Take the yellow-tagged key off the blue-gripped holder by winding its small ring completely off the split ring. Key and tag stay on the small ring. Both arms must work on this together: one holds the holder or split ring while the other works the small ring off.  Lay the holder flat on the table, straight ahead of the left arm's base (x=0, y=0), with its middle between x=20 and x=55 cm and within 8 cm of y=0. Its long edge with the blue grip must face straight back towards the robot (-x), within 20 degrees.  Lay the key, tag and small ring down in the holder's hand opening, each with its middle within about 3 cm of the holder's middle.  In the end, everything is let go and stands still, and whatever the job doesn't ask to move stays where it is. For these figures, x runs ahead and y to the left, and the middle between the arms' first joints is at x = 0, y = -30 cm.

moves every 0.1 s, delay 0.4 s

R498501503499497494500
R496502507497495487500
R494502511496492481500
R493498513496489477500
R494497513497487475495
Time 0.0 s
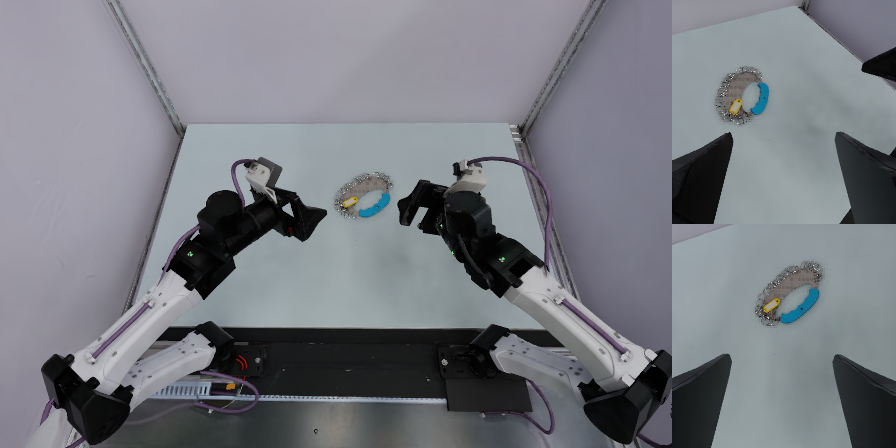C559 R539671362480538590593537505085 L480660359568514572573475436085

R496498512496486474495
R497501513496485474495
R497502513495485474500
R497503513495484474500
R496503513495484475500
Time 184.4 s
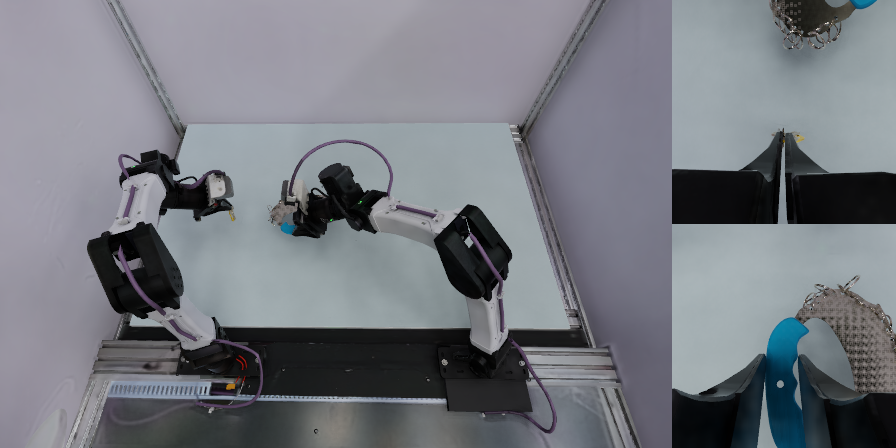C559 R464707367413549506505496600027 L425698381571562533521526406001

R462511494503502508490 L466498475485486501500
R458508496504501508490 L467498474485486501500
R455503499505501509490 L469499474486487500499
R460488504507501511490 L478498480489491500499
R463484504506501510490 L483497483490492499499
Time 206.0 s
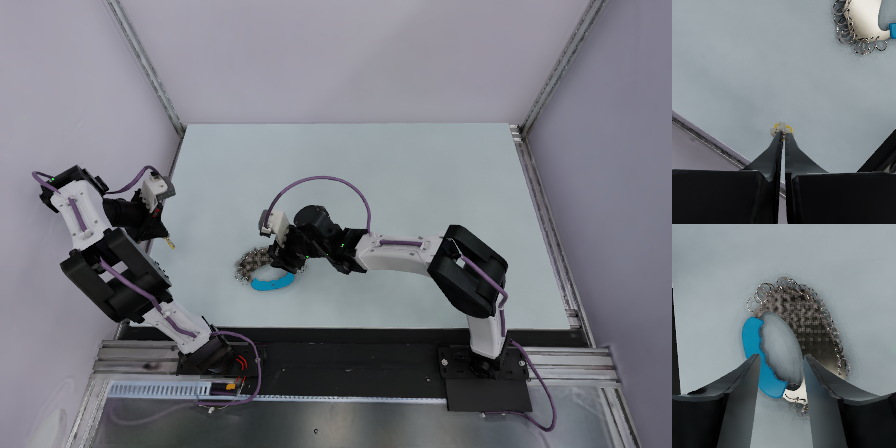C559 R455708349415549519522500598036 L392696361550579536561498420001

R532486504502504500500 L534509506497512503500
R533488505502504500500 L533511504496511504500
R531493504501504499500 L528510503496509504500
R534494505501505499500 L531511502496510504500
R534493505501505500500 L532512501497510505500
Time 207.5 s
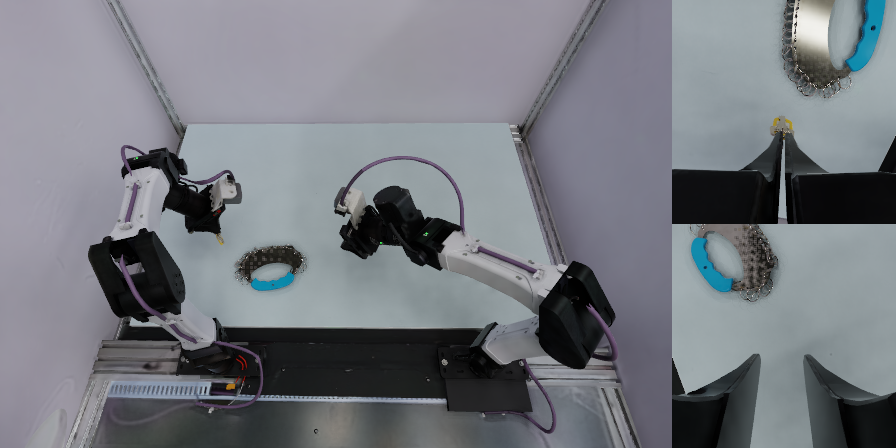C559 R500694354426556537542496591036 L423701365551585510524497403001

R517503498498502501500 L516509494499506504500
R512503498498501501500 L512508495500504504500
R509505497498501501500 L509508495500503504500
R509505498497501502500 L511508494500504504500
R508503499498501502500 L511507494500504503500
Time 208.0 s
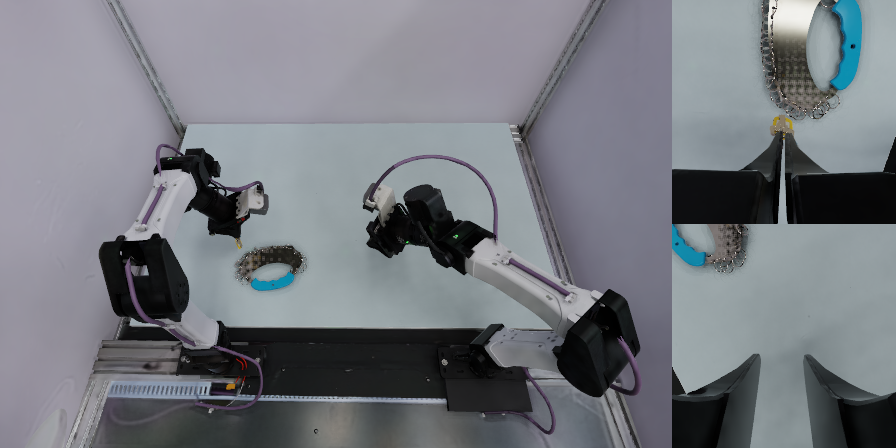C559 R515692355432558544552496585036 L435703363547588502509497400001

R504502500 L508507495500503503500
R502503500499499502500 L506507496499502503500
R501504500499499502500 L506507496499502503500
R501504500 L507507496499502503500
R501503500499500503500 L507507496499502503500
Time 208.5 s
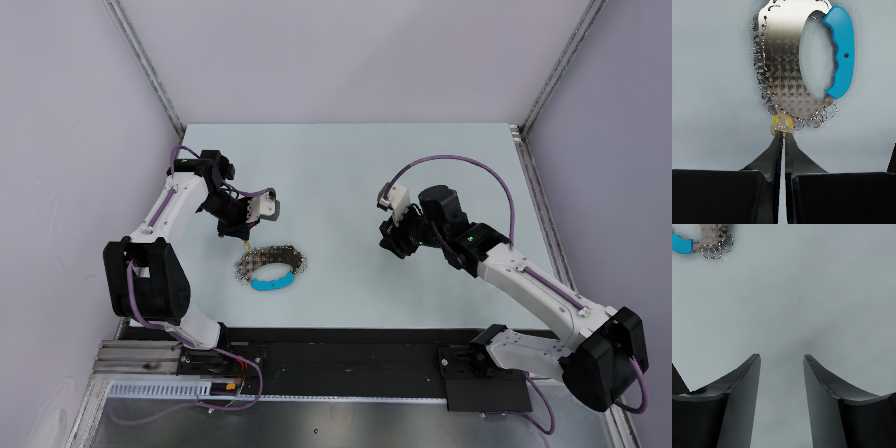C559 R522692354435560547556496583036 L440704361545589499503498400001

R498502501499499503500 L504507496
R495503501499498503500 L502506497
R493503502499498503500 L500506497
R492503502500498503500 L499506497
R491503503500498503500 L499506497
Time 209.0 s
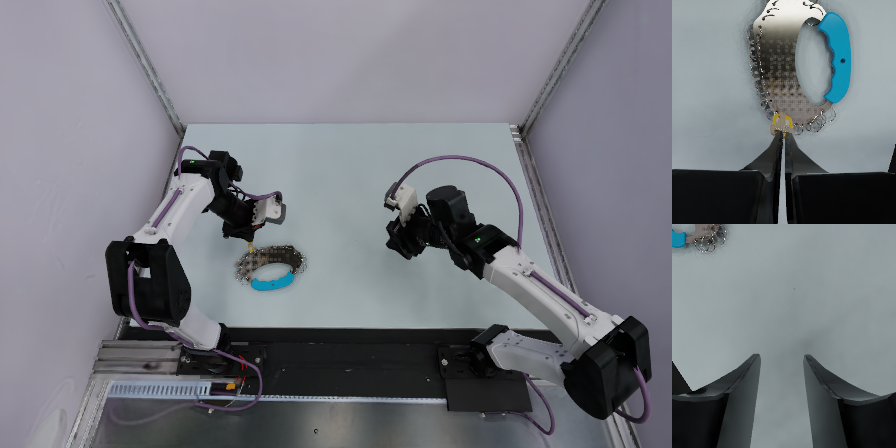C559 R525692353437561548558497581036 L443705361543590498499498400001

R491502503500498503500 L500506497
R491502503500498503500 L500504498
R492500504501498503500
R494501504
R496500503
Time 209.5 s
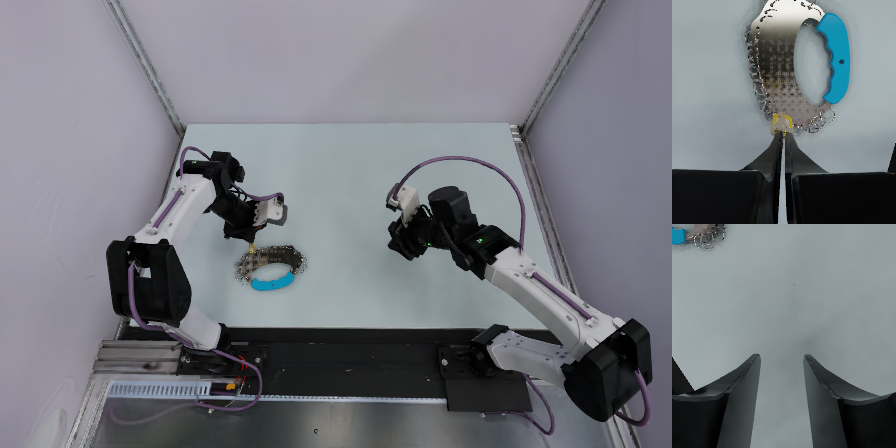C559 R526692353437561547558498581036 L443706360542591497499497400001

R498499502
R499499501
hold
hold
hold
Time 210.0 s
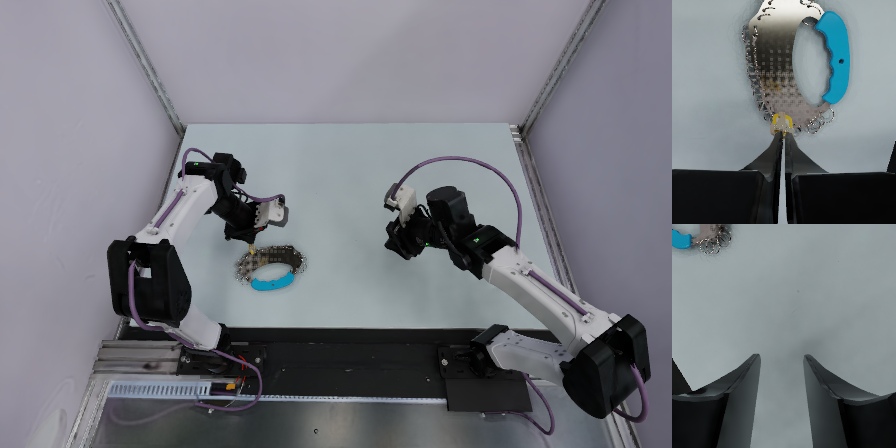C559 R524693353434560546557498582036 L443706360541591497499497400001

hold
R486504498499496500510 L487498504500495498500
R471506496499491500510 L474495508500490496500
R471505496500491500508 L475494508500490496500
R462501495501488501500 L469492510500488494500
R458493497504488502500 L471489511501490493500
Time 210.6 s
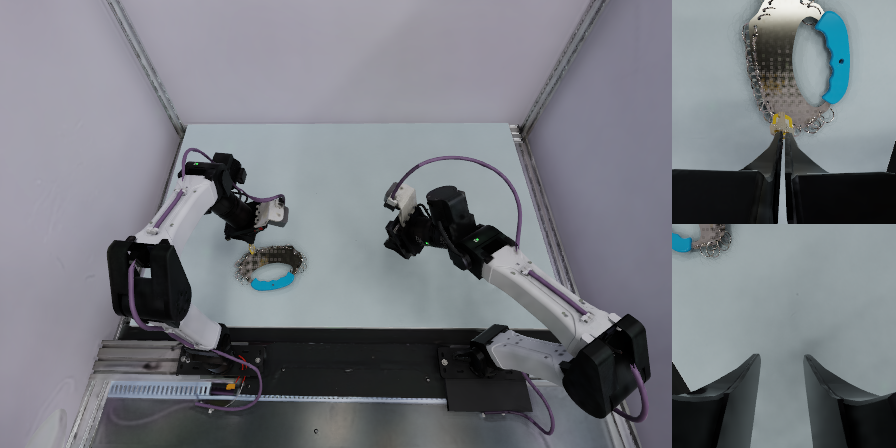C559 R524693354434559547556498583037 L443706360541591497499497400001

R462489499505489503500 L478488510501492493500
R458489498505488503500 L472488509501490492500
R457489498505488504500 L471490507500490491500
R462487499505489504500 L477492505500492492500
R458490497505488504500 L472490505501491492500
